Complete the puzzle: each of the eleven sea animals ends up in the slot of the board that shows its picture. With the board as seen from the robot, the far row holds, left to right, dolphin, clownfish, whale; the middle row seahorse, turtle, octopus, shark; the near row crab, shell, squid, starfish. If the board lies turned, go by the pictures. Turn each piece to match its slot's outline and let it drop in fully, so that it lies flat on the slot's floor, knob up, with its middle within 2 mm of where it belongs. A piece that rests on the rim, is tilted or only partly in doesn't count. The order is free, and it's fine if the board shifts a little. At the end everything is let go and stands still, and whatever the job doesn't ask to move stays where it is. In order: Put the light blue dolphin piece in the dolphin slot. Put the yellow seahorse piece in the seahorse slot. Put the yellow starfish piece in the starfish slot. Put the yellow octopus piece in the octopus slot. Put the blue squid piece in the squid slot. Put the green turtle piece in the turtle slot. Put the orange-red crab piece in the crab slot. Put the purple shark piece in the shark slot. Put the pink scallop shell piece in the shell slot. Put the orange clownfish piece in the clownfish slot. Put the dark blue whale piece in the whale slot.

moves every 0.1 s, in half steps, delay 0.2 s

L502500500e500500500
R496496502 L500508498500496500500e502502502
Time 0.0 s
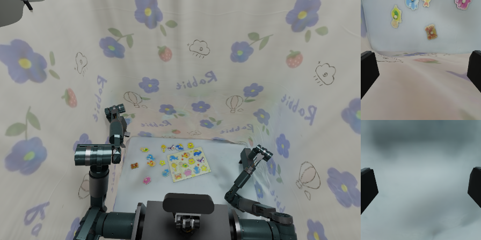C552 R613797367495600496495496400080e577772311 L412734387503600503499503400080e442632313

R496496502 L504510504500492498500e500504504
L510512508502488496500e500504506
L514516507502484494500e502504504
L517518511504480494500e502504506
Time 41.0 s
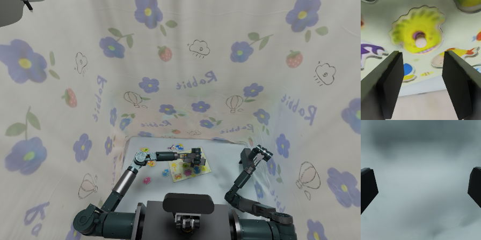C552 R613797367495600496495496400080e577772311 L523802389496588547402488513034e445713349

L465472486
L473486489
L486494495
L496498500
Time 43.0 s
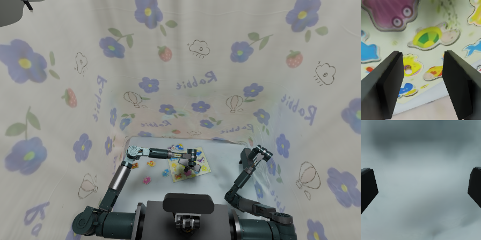C552 R613797367495600496495496400080e577772311 L513798374494593536411479540034e437702353

L482514453483530515500e506474498
L478514453483532515500e508472496
L474512451481534515500e508472496
L470512449481534515500e508470494
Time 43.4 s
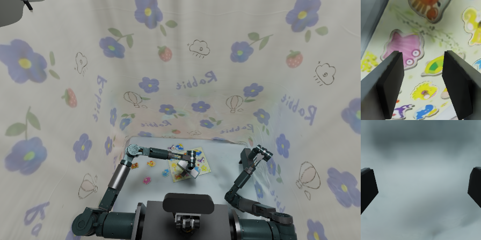C552 R613797367495600496495496400080e577772311 L510801362491597524428477565034e439696352

L468512447479532515500e510470494
L466510447477532515500e510470492
L464508452479532513500e508470492
L462506452476532511500e508466492
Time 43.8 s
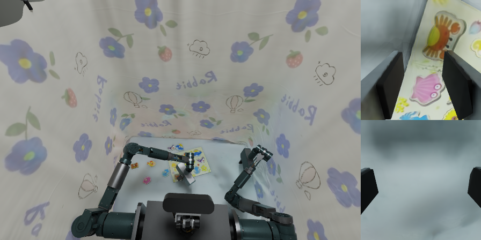C552 R613797367495600496495496400080e577772311 L504804352486598512447482583034e440691351

L462504454476530509500e508466490
L460504456476528507500e508466490
L462502458474528505500e508468490
L462498460474526505500e507466488
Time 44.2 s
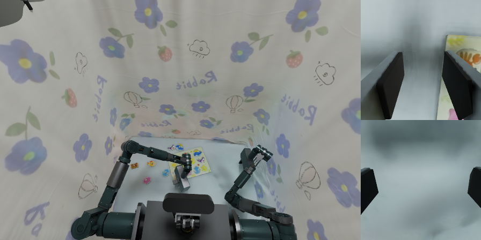C552 R613797367495600496495496400080e577772311 L496805340480598498469495595034e442684349

L466496463476522503500e509468488
L469496467478522499500e507466486
L469496471478520497500e507466486
L473494477480516497500e507468486
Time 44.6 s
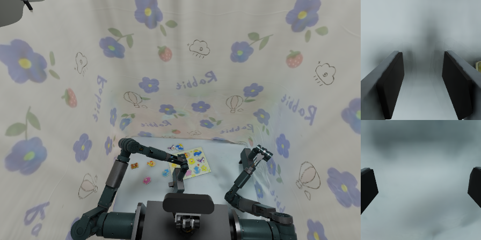C552 R613797367495600496495496400080e577772311 L489805331476596483488514598034e444677346

L477492483482514495500e507468484
L481492487484514491500e507468484
L484494493485512489500e505468484
L486492499487508489500e507470484
